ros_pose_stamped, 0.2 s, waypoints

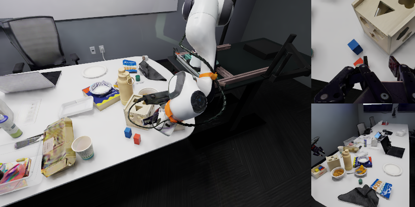R 566 422 151, 32 -56 -76, -95 -20 -25, 43. Camera 710 888 732, -27 -68 -68, -93 36 0
pose: {position: {x: 0.5655, y: 0.4217, z: 0.1508}, orientation: {x: 0.703, y: -0.622, z: 0.326, w: 0.109}}
gripper: {position: 0.0435}

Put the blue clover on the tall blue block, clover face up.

pose: {position: {x: 0.5228, y: 0.4071, z: 0.1694}, orientation: {x: 0.515, y: -0.816, z: 0.250, w: 0.083}}
gripper: {position: 0.0436}
